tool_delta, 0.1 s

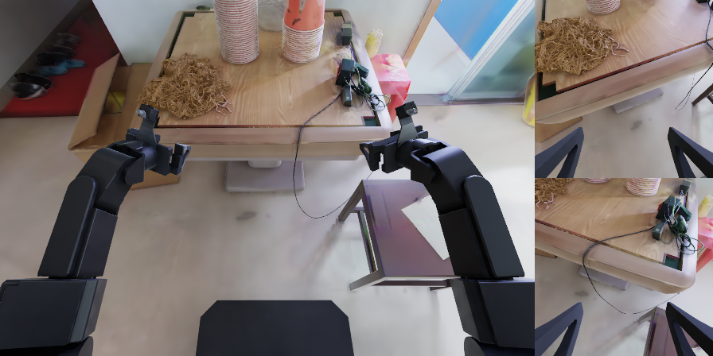R 267 446 375, -24 54 80, 93 -9 35, 82. L -235 453 374, 24 57 79, 93 9 -35, 82. Base. Camera 609, 0 85 52, 100 0 0

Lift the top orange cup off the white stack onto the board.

R529490487515502493490 L528501482487503507490 B500500500
